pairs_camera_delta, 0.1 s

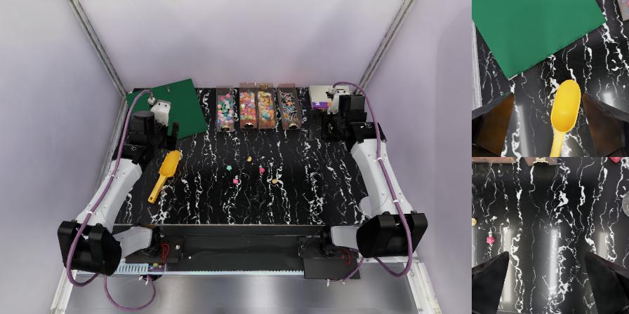R 292 -80 874, -9 -23 97, 100 -1 9, 87. L -266 -80 907, 1 -44 90, 97 23 11, 83. Camera 956, -1 -50 -86

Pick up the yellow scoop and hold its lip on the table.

L: position x=-18 y=+66 z=+5 rotation rx=+2.9 ry=+8.3 rz=+2.6 grip=-24
